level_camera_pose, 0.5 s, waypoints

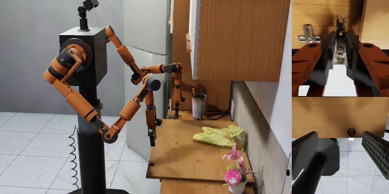R 39 802 1529, 10 100 -1, -11 0 -99, 64. L 206 878 2071, 0 100 -1, -11 -1 -99, 13. Camera 932, 0 34 94, 100 0 0
R510700632510600499489500401064 L552720768500600499489499401013

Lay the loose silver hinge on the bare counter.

R510700632510600499488500401065 L553728769499600499490499401028
